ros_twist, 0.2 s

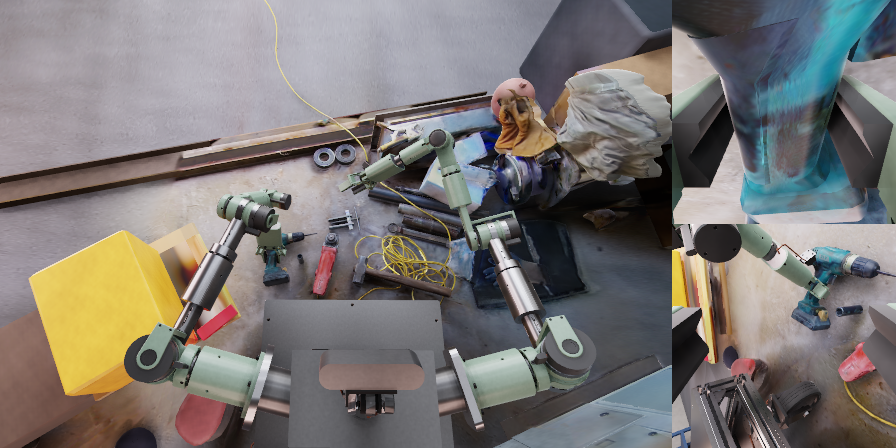R 552 16 389, -22 78 -59, 28 -53 -80, 71. L 412 309 38, -42 2 -91, -3 -100 -1, 42. Camera 2 56 1491, 36 0 -93, 1 -100 1

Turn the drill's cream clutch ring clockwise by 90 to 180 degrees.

right_twist: {linear: {x: 0.000, y: 0.000, z: 0.000}, angular: {x: 0.00, y: 0.00, z: 0.00}}
right_gripper: {position: 0.072}
left_twist: {linear: {x: -0.005, y: -0.004, z: 0.147}, angular: {x: -0.01, y: -0.01, z: -0.01}}
left_gripper: {position: 0.000}
